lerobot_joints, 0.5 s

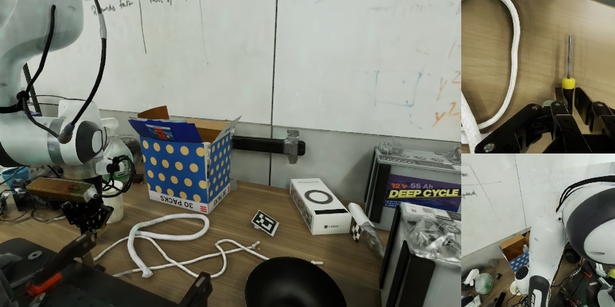R joints 34 44 7 -132 0 171 22, 321 326 30, -15 3 -99, -28 96 7, 15. Camera -5 -249 451, 84 41 -35, 43 -90 -2
{"j1.pos": 33.5, "j2.pos": 43.8, "j3.pos": 7.3, "j4.pos": -131.7, "j5.pos": -0.1, "j6.pos": 171.3, "j7.pos": 22.5, "grip.pos": 18}

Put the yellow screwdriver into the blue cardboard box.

{"j1.pos": 30.7, "j2.pos": 21.2, "j3.pos": 8.7, "j4.pos": -139.1, "j5.pos": 5.8, "j6.pos": 154.3, "j7.pos": 29.7, "grip.pos": 0}
